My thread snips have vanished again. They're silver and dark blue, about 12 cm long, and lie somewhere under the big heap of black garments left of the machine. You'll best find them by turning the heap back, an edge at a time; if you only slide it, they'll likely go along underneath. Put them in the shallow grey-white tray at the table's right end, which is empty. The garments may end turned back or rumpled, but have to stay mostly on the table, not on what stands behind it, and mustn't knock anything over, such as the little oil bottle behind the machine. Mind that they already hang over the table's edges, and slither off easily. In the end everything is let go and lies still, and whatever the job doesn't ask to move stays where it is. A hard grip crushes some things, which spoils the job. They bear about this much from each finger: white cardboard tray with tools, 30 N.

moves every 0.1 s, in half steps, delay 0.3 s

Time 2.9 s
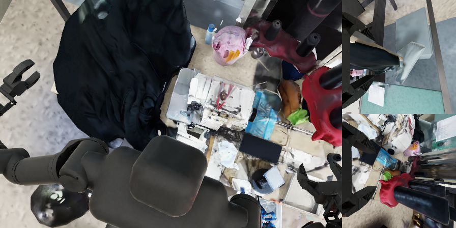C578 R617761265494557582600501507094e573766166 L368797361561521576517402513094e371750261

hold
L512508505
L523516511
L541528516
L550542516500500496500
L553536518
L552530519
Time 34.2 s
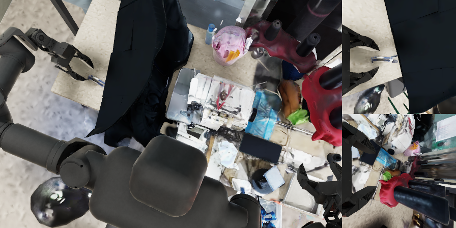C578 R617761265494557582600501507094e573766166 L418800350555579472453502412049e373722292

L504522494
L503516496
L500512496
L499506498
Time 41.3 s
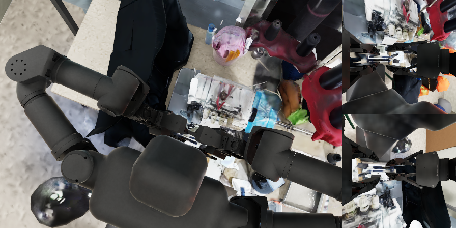C578 R520775281447583520534499594047e615688228 L511775284558579479467500406019e401714321

hold
hold
R500500500500500500462
R500500500500500500462
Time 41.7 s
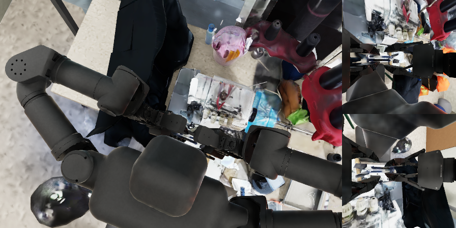C578 R519776281447583519534500594047e615688231 L511775284558579479467500406019e401714321

R500500500500500500470
R500500500500500500487
R500500500500500500487
R500500500500500500487
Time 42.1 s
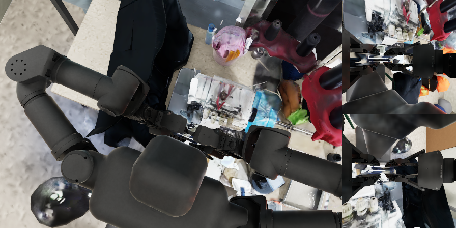C578 R519777281447583519534500594022e615688231 L511775284558579480467500406019e401714321

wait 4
L500500500500500500537
L500500500500500500537
L500500500500500500531
L498500501500500500514
hold
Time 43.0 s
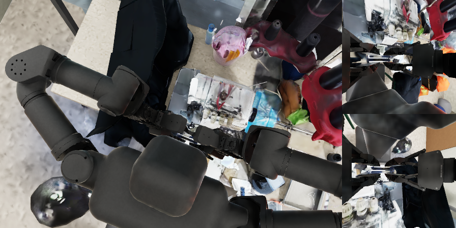C578 R519777281447583519534500594023e615688231 L511775284558579479467500406032e401714321

hold
hold
hold
hold
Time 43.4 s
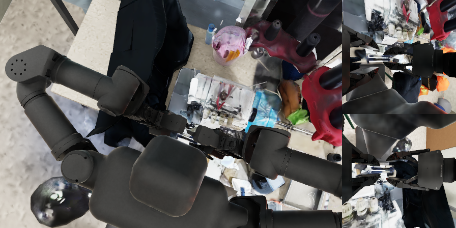C578 R519777281447583519534500594022e615690229 L511775283558579479466500406055e400714321

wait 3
R524494490 L491488504
R549490483 L482474509
R578484473 L471456514
R597480466 L464446518
R605480464501514502490 L467450518
R601480466501524502490 L475458517
R600482467503528501490 L483472511
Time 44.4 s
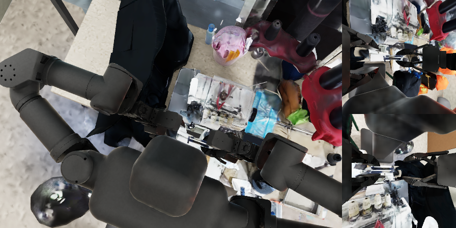C578 R531775276448583518533500594022e618702211 L507769284558579478466499406055e395711317

R602486463503528501490 L488480508
R608494456498528501490 L493490504
R610496457498528501490 L498494501
R612498456498528501490
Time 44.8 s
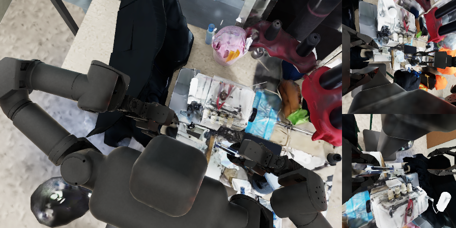C578 R553771270451583526546499589022e609735181 L502762287558579479466500406055e389709312

R611502455498530501490
R609508449498530501490
R607514446498528501490
R603522441500528500490e440478458
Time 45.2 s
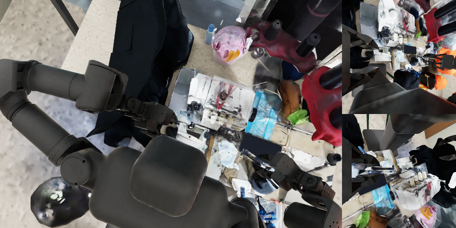C578 R575770261456583535562500578022e591740160 L501761287558579479466500406055e388708311

R599528438500528500490e448476466
R596532433498530501490
R597534435498530501490
R594540436498524501490
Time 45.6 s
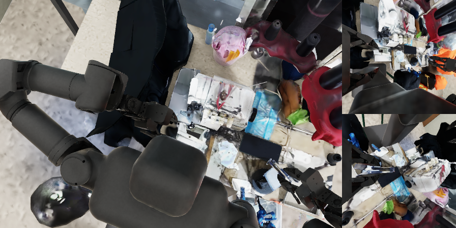C578 R596773250464583543576499565022e578739152 L501761287558579479467500406055e388708311

R592542437499520503490
R576540450499512503490e506486499
R561538461e516484501
R539528474
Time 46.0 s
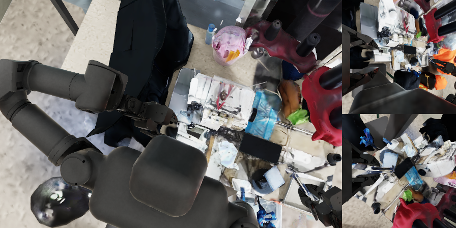C578 R616780238473584548586499550022e571738149 L501761287558579479467500406055e388708311

R529522481
R512510492
R504502498
hold
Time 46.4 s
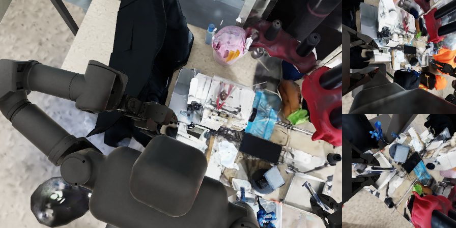C578 R627787231474583549588500547022e573736149 L501761287558579479467500406055e388708311

hold
R497512508502502499490
R495526512502506499490
R490544516501510502490
R488554521501512502490
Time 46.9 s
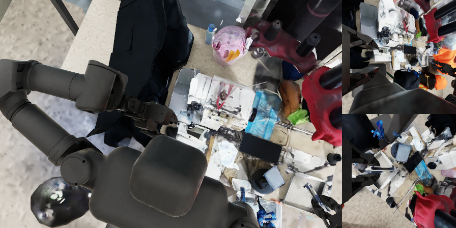C578 R628788230474583549588500547022e574736149 L501761287558579479467500406055e388708311

R489550519501510502490
R492542511
R495536504
R498534501
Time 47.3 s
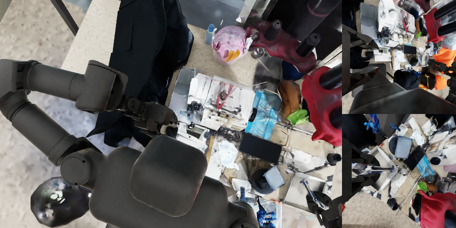C578 R627797233478583551592500540022e572739149 L501761287558579479467500406055e388708311

R498526501
R499522503
R501514502
R501510502
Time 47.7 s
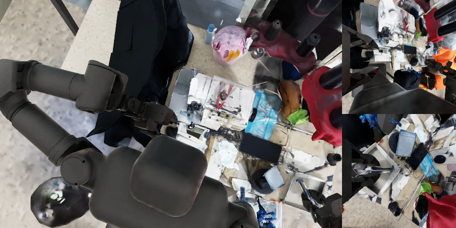C578 R626804234478583551592500539022e572741150 L501761287558579479467500406055e388708311

R501504502
hold
hold
hold
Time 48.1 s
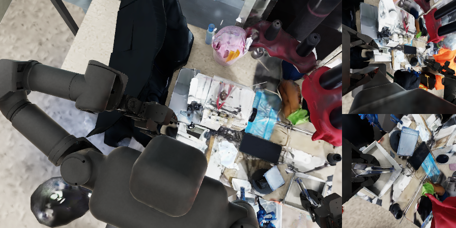C578 R626807234478583551592500539022e572742150 L501761287558579479467500406055e388708311

R500500500502500499516
R500500500500500500516
R499502498500502500514
R500500500500500500506
hold
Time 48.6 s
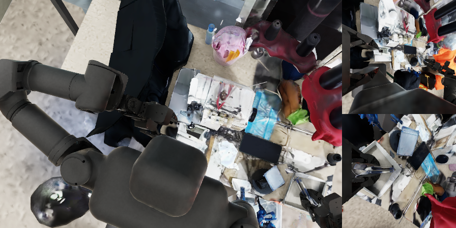C578 R626807234478583552592500539028e572742150 L501761287558579479467500406055e388708311

hold
hold
hold
hold
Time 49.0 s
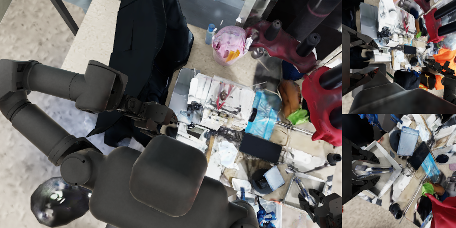C578 R626807234478583552592500539037e572742150 L501761287558579479467500406055e388708311

hold
R500484500
R500470500
R501450497
R502438495500502500500
R505414488
R506400484
R508410485
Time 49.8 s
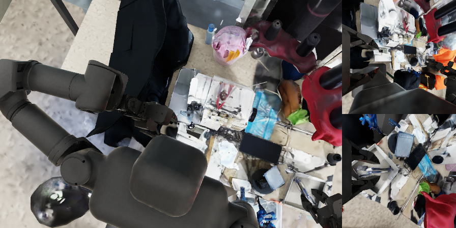C578 R626799234478583552592500539037e572740150 L501761287558579479467500406055e388708311

R507426488
R505448491
R504464494
R501484497
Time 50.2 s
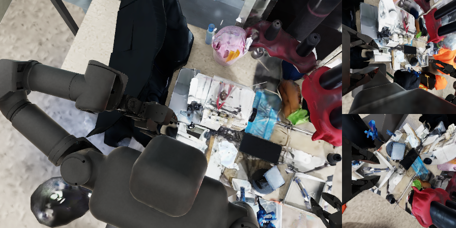C578 R627782232478582552592500538037e572736148 L501761287558579479467500406055e388708311

R499494498e500484496
R499500498e500486496
hold
hold
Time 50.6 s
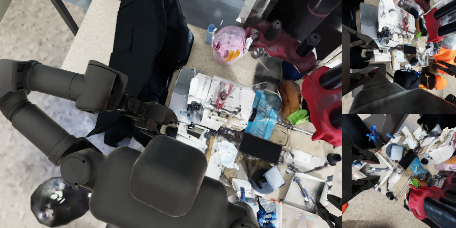C578 R628776231479582552592500538037e572734148 L501761287558579479467500406055e388708311

hold
hold
hold
hold
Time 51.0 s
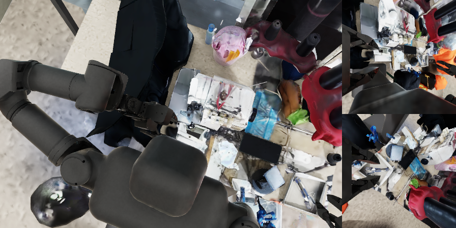C578 R628776231478583552592500538037e572733148 L501761287558579479467500406055e388708311

hold
hold
hold
hold
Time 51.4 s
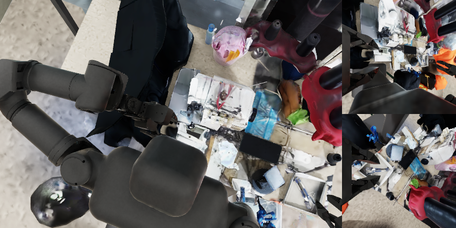C578 R628776231478583552592500538037e572733147 L501761287558579479467500406055e388708311

hold
hold
hold
hold
